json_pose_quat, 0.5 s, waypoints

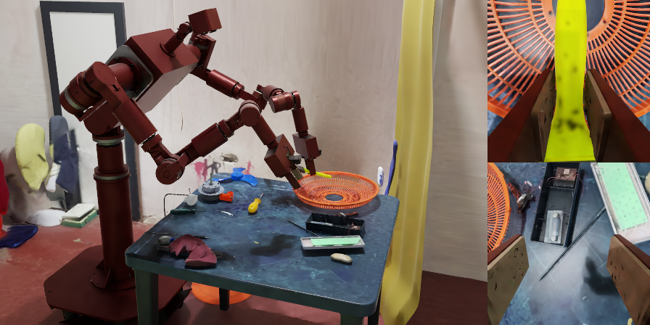R 584 -132 191, 52 19 -83, 11 -98 -16, 50. L 566 161 116, 25 0 -97, 55 -82 14, 17. Camera 960 -1679 830, -32 88 -34, 94 34 0
{"right": {"position": [0.584, -0.132, 0.191], "rotation": [0.093, -0.957, -0.030, -0.274], "gripper": 0.050}, "left": {"position": [0.566, 0.161, 0.116], "rotation": [0.037, 0.947, 0.295, 0.121], "gripper": 0.017}}

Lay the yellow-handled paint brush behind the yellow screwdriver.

{"right": {"rotation": [0.093, -0.956, -0.030, -0.275]}, "left": {"position": [0.533, 0.125, 0.116], "rotation": [0.070, 0.987, 0.014, 0.141], "gripper": 0.010}}
